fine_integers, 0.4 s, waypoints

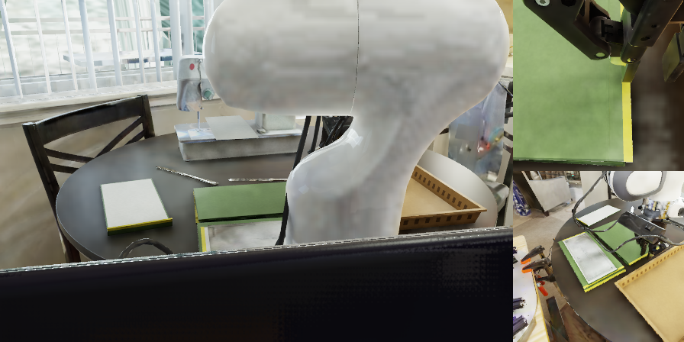R 546 -181 39, 1 -2 -100, 6 -100 2, 27. Camera -407 143 433, 93 -14 -34, -15 -99 0
54563,-18113,3917,31245,889,227,2706

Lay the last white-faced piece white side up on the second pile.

52020,-9051,8256,30242,8424,23,2725
